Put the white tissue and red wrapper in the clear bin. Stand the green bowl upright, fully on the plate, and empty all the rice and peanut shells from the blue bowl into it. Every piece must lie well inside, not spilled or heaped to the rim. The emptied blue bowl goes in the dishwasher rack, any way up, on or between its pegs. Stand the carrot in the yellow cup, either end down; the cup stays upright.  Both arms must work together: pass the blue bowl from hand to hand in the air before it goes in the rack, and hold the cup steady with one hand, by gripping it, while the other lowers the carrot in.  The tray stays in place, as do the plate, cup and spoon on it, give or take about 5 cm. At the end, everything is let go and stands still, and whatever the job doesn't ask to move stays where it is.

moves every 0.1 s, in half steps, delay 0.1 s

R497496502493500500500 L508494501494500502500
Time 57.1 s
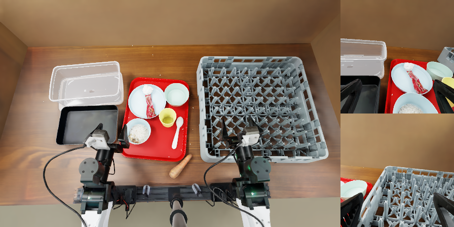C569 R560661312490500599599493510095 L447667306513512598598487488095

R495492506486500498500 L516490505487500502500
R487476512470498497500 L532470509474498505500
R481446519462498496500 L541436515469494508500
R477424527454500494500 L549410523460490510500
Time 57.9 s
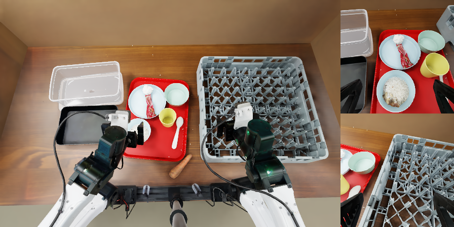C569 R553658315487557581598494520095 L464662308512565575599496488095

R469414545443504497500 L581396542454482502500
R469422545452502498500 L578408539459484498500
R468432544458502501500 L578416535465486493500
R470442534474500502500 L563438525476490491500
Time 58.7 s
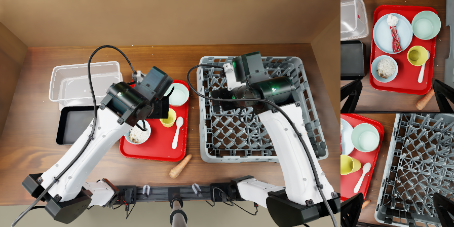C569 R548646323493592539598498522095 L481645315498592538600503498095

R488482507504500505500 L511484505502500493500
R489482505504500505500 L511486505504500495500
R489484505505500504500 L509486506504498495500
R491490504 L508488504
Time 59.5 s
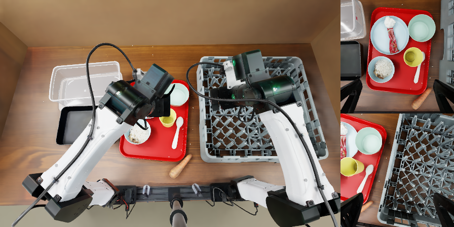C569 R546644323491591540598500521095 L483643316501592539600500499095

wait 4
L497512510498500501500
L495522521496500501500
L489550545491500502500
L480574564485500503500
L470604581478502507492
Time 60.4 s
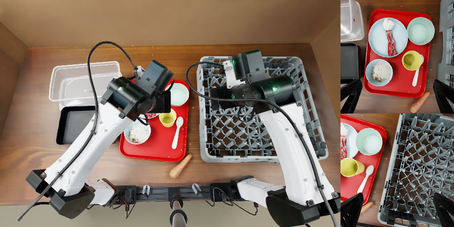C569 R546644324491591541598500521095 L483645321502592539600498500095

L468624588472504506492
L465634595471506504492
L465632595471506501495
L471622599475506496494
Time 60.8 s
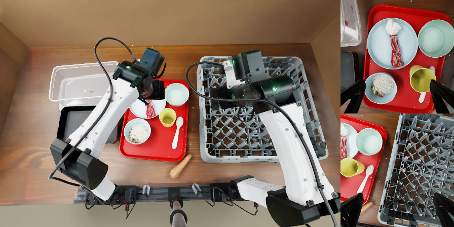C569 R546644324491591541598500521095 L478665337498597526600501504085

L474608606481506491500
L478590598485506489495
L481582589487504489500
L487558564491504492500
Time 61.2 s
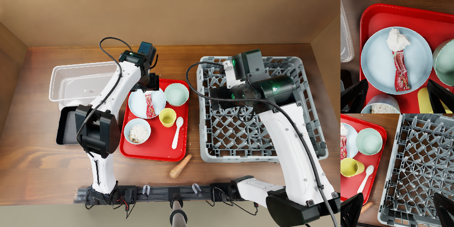C569 R546644324491591541598500522095 L473685354500599514600499505079

L489542543492504493500
L492518523496504495500
L493506515
L493502508
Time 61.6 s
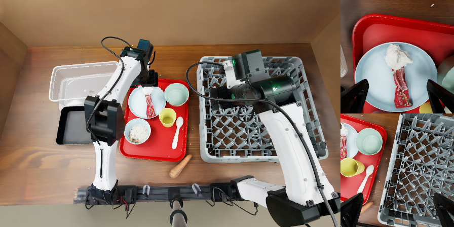C569 R546644324491591541598500522095 L472691361503599510600497504078

L494502505
L492504503
L491506502
L492506503
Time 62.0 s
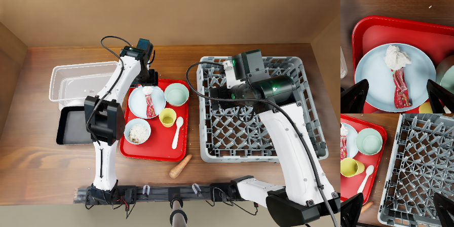C569 R546644324491591541598500522095 L472691361504599510600496503078

L494504502
hold
hold
hold
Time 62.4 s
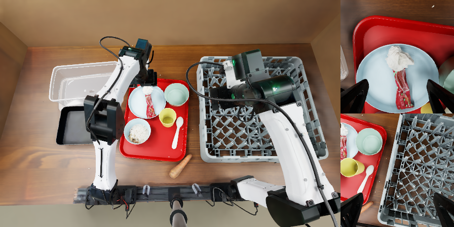C569 R546644324491591541598500522095 L471692361504599510600496503078

hold
L501514502500500500495
L501530504500500500495
L502558506500500500492
L502588499496500501494
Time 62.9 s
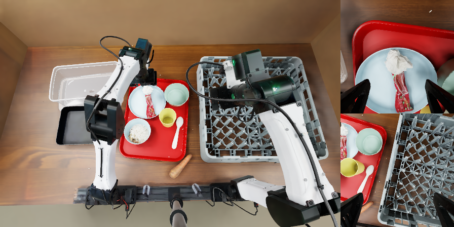C569 R546644324491591541598500522095 L472693364505599513600495503072

L498596487491500502500
L496590481490500503500
L496564481491500502500
L495546484494500502500
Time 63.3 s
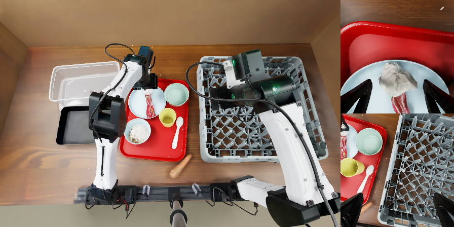C569 R546644324491591541598500522095 L472704365505599513600495503069

L495530484
L495524484494500502500
L495522484494500502495
L495520484494500502495
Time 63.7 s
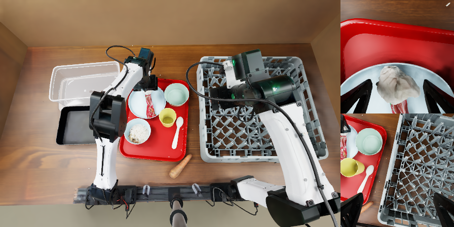C569 R546644324491591541598500522095 L472707365505599513600495503067

L495520484494500502492
L495520484494500502492
L496516488496500501492
L498510494497500500492
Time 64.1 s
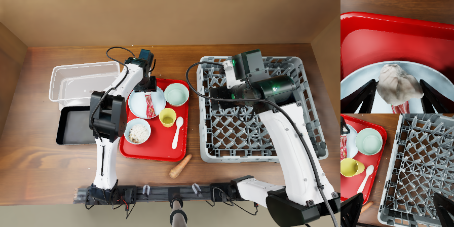C569 R546644324491591541598500522095 L472708363504599511600495503057

L499504498498500501492
L499502498500500500492
L500502500500500500492
L499502498500500500492
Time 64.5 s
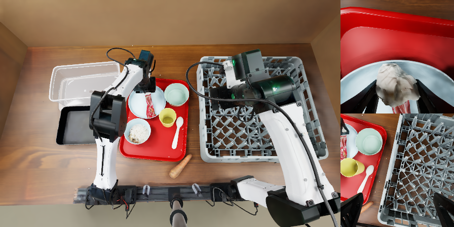C569 R546644324491591541598500522095 L472709363504599510600495503045

L499500498500500500492
L499500498500498500492
L499500498500500500492
L500500500500500500492
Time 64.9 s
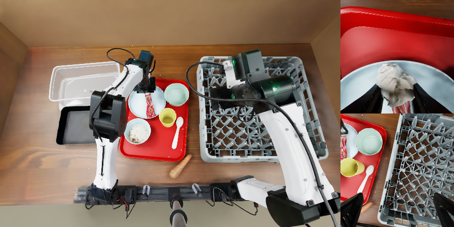C569 R546644324491591541598500522095 L472709363504599510600495503034

L500498500500500500492
L500498500500500500492
L500498500500500500492
L500498500500500500492
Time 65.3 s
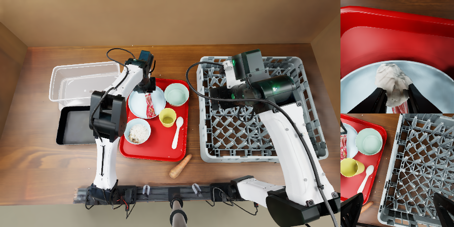C569 R546644324491591541598500522094 L472709363504599510600495503023

L500498500500500500492
L500498500500500500492
L500498500500500500492
L500498500500500500493
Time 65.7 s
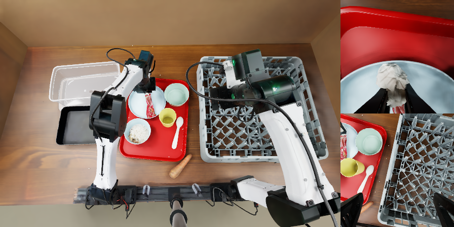C569 R546644324491591541598500522094 L472709363504599510600495503017

L502498499500500500495
L502498499500500500506
hold
hold
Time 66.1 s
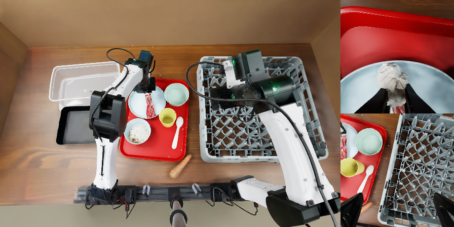C569 R546644324491591541598500522094 L472709363504599510600495503017

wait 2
L500488500
L501478502
L503450508
L505424516
L508390531510500497500
L507370537515500497500
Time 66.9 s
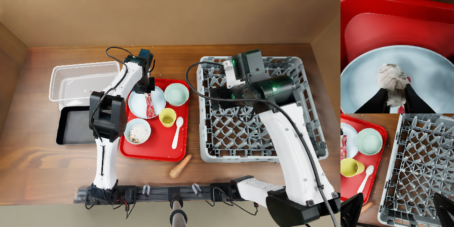C569 R546644324491591541598500522094 L471704360503600504600497503017

L488374538518500497500
L469388535518500497500
L430410527517500500500
L403420527520500500500
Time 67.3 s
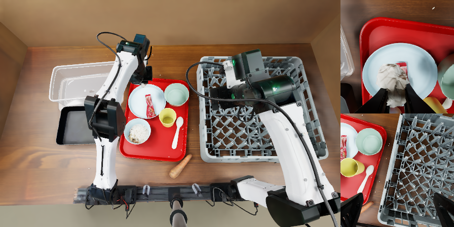C569 R546644324491591541598500522094 L468687363503600507600496503017

L374424518522502503500
L361414510526504505500
L354412508528506507500
L356420507527506510500
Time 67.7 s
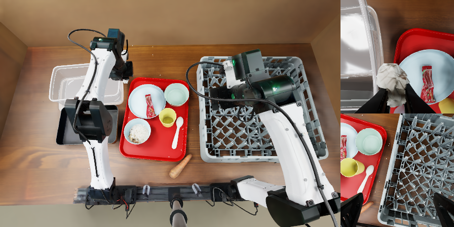C569 R546644324491591541598500522094 L447681365502599513600497507017

L370446506523508511500
L384466504518508511500
L412502505515510511500
L434530509514508509500
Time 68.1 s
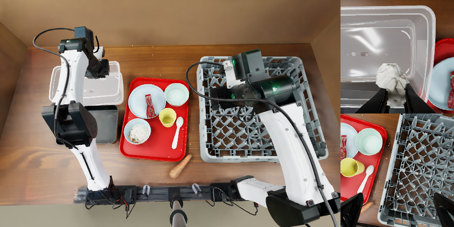C569 R546644324491591541598500522094 L425678366498598521600500507017

L465566506510508507500
L485590506506506505500
L494588505505504504500
L496580508
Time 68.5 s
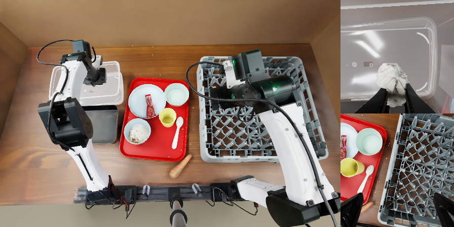C569 R546644324491591541598500522094 L418693367497597525600502505017

L495566506
L497558502
L496538501497502500514
L495518504498502501512
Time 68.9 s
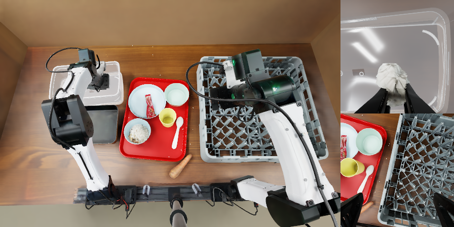C569 R546644324491591541598500522094 L418703367496596527600503504020

L495506506501502502506
L495504506
L495504506
L495504506
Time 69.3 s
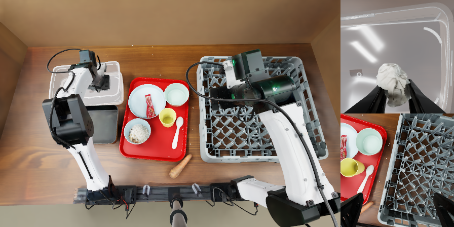C569 R546644324491591541598500522094 L418704367496597526600503503029

L495504504501500502528
L497502502500500500528
L497500502500500500514
hold
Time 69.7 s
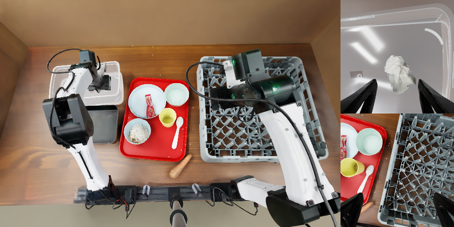C569 R546644324491591541598500522094 L418705367496596526600503503056

L500498503
L501496504
L501494504
L501494504
L501494504
L501494504
L501494504
L501496504
L500496503
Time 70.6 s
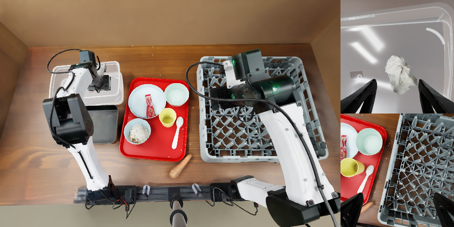C569 R546644324491591541598500522094 L418705367496596526600503503056

hold
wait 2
L502490499
L502478499
L500454497
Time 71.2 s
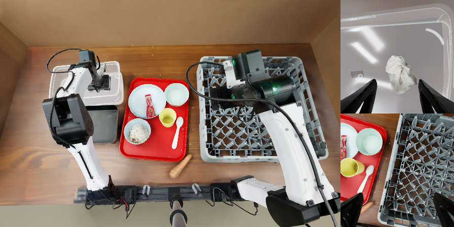C569 R546644324491591541598500522094 L418705367496597525600503503056

L502430499
L502398499506500501500
L501368502511498502500
L516356501514498502500
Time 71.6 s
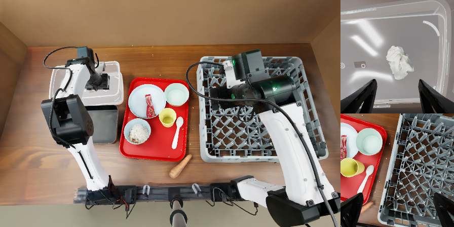C569 R546644324491591541598500522094 L418699364498598519600502503056

L530356497514498499500
L561384485508496497500
L591412475504494495500
L622444463497492492500
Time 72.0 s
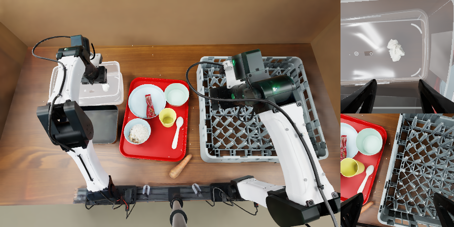C569 R546644324491591541598500522094 L423683362499598518600501504056

L634458456491488492500
L638468448490484493500
L640474447488482494500
L637478446488480497500
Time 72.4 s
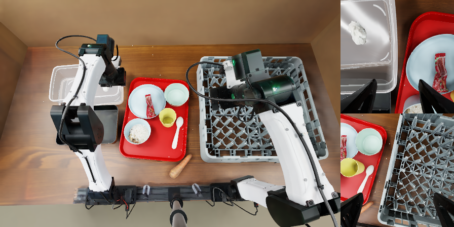C569 R546644324491591541598500522094 L446681355502600508600498504056

L634480446487478499500
L615498460493478500500
L596526469493480500500
L561556472491482502500
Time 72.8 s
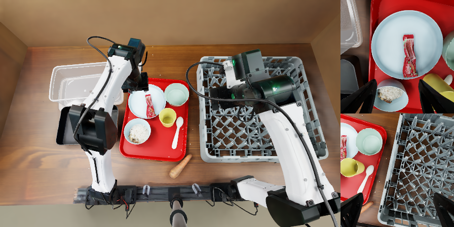C569 R546644324491591541598500522094 L468679347502600501600498509056

L538578477490486503500
L515580477490488503500
L505570479491492504500
L502544479492496503500
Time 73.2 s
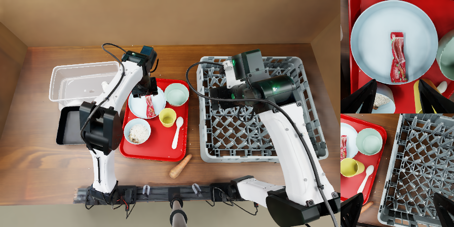C569 R546644324491591541598500522094 L474688346502600500599498515056

L503526480494498502500
L503518483494498502500
L503516483
L503516483
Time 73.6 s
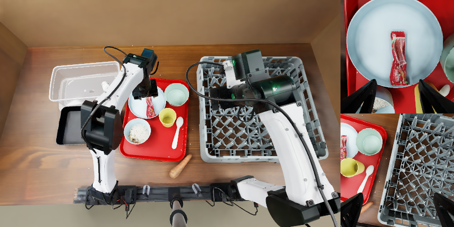C569 R546644324491591541598500522094 L474691346502600499599498516056

L503516483
L503512488
L502508493
L500504497
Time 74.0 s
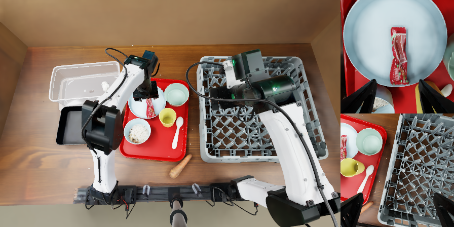C569 R546644324491591541598500522094 L475692344501600497599499516056

hold
hold
hold
L500516497
L502532496
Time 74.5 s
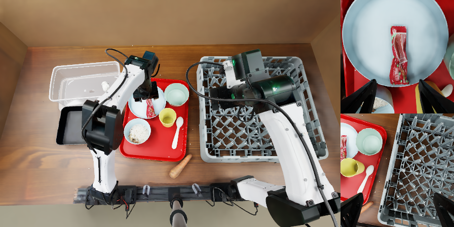C569 R546644324491591541598500522094 L475693344501600497599499517056

L503556490498498501500
L503572488
L501572487
L499566488
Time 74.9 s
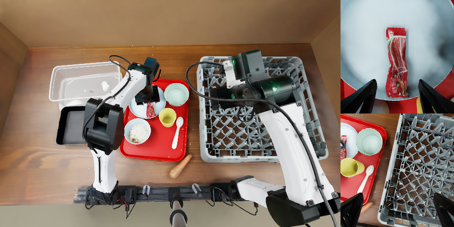C569 R546644324491591541598500522094 L475702343502600498599499517056

L498544494
L498528497
L499514498
L500506500
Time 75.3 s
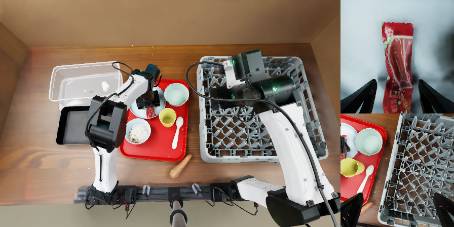C569 R546644324491591541598500522094 L475710342501600497598500518056

L500504500500500500495
L500504500500500500495
L500502500500500500495
L500502500500500500495
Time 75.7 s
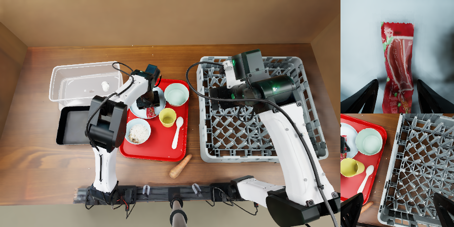C569 R546644324491591541598500522094 L475711342501600497598499518052

L500502500500500500495
L500502500500500500495
L500500500500500500495
L500500500500500500495
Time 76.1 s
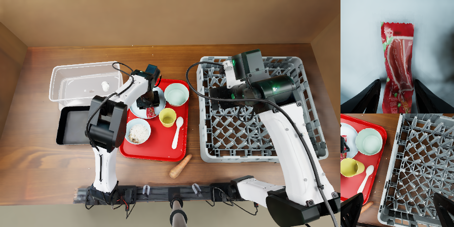C569 R546644324491591541598500522094 L475711342501600497598499518045

L500500500500500500495
L500500500500500500495
L500500500500500500495
L500500500500500500495
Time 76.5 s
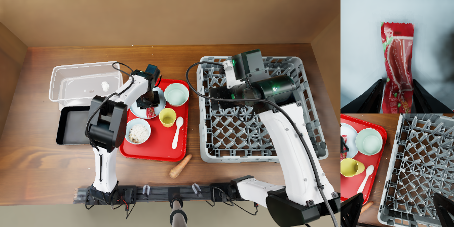C569 R546644324491591541598500522094 L475711342501600497598499518038

L500500500500500500495
L500500500500500500495
L500500500500500500495
L500500500500500500495
